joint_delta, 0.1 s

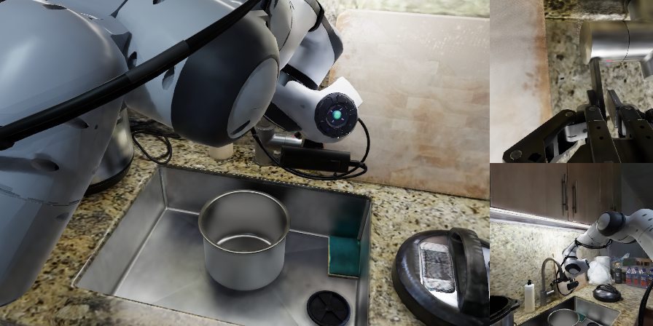R joints -30 42 21 -91 93 161 -118, 804 -147 279, 79 32 -53, -32 94 10, 16. Camera -55 -287 787, 77 25 -59, 31 -95 0

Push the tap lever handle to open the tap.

R496495501485499492499504
